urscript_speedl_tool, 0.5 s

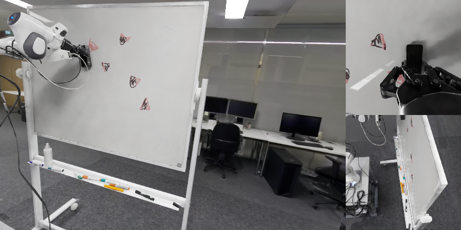R -555 -98 998, 32 25 91, -94 24 26, 51. Camera 702, 2 20 98, 99 -11 0

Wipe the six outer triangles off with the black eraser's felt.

speedl(in_tool([-0.101, -0.135, -0.017, 0.00, -0.01, 0.00]), a=5)
rq_move(221)
